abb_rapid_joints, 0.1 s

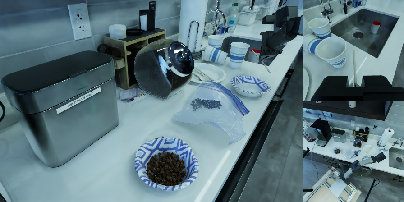R joints -27 123 105 -17 3 2, 524 -272 86, 70 -42 -57, -51 -86 1, 3. Camera 13 565 395, 74 -39 -54, -46 -89 0
MoveAbsJ [-26.6,123.2,105.3,-17.0,3.3,2.1], vmax, fine, tool0;
g_MoveTo 3.2;

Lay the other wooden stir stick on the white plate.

MoveAbsJ [-26.6,123.2,105.6,-17.0,2.3,2.0], vmax, fine, tool0;
g_MoveTo 0.0;
